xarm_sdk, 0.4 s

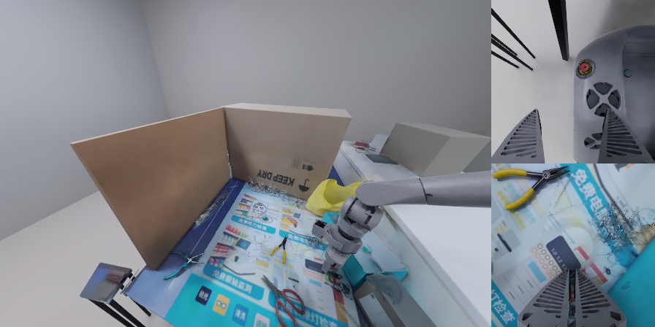R 329 -310 18, 1 0 -100, 61 -79 1, 8. L 31 278 -290, 26 0 -97, 1 -100 1, 119. Base. Camera 46 23 668, 87 0 -49, 0 -100 1
right.set_servo_cartesian([329.0, -309.6, 18.1, 179.6, -0.3, 37.7])
right.set_gripper_position(55)
left.set_servo_cartesian([30.9, 278.4, -289.5, 179.6, -15.2, 0.7])
left.set_gripper_position(842)
base.move(0.0, 0.0, 0.0)

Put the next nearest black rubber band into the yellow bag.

right.set_servo_cartesian([347.8, -335.0, 74.3, 179.6, -1.8, 31.1])
right.set_gripper_position(39)
left.set_servo_cartesian([31.1, 278.4, -289.5, 179.6, -15.1, 0.7])
